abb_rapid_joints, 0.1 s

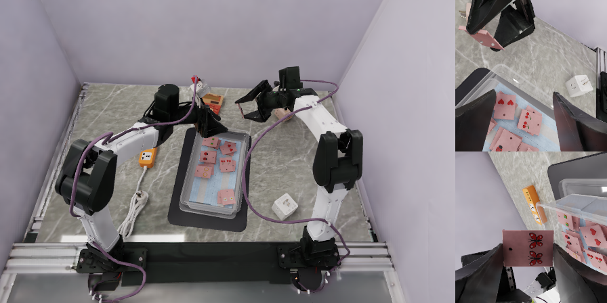R joints 8 112 94 -30 -38 62, 461 -105 200, 42 68 -60, -41 -44 -80, 55. L joints -27 102 70 18 48 -10, 375 -22 228, 25 -96 -16, -89 -29 36, 68. Camera -185 21 933, 53 -7 -84, -4 -100 7
T_ROB_R: MoveAbsJ [8.3,112.5,93.7,-30.5,-38.4,62.3], vmax, fine, tool0;
T_ROB_R: g_MoveTo 55.3;
T_ROB_L: MoveAbsJ [-26.6,102.3,69.7,18.3,48.1,-10.4], vmax, fine, tool0;
T_ROB_L: g_MoveTo 68.3;

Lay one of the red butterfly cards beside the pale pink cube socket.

T_ROB_R: MoveAbsJ [5.9,114.3,101.8,-40.3,-15.5,37.1], vmax, fine, tool0;
T_ROB_R: g_MoveTo 49.7;
T_ROB_L: MoveAbsJ [-37.6,108.8,85.4,-19.7,31.1,24.1], vmax, fine, tool0;
T_ROB_L: g_MoveTo 67.9;
